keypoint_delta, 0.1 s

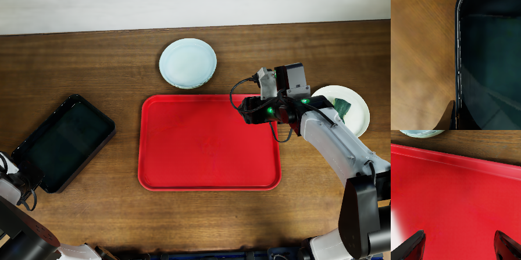R 135 791 371, -40 82 40, 91 31 27, 55. L -470 881 207, -21 90 39, 61 -19 77, 3. Camera 916, -1 93 37, 100 2 0

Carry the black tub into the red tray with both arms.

R464493494496494509504495513 L487498508513499504515498514
